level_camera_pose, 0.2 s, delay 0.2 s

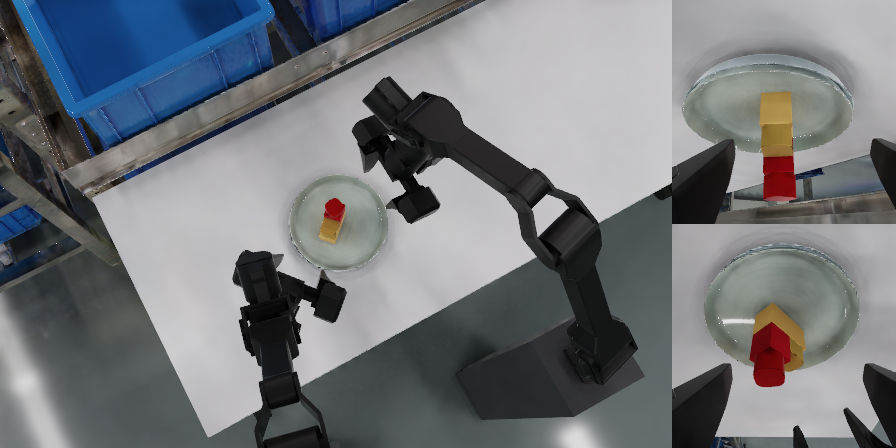R 76 1307 392, -32 93 -17, 50 1 -87, 69. L -58 1371 266, 23 76 61, -93 -1 37, 71. Camera 1475, 0 97 24, 100 0 0
R519827348468593483550501413069 L485843316523576561407499537071

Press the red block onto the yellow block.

R520826348468593483550501413070 L485842316523576561407499537070
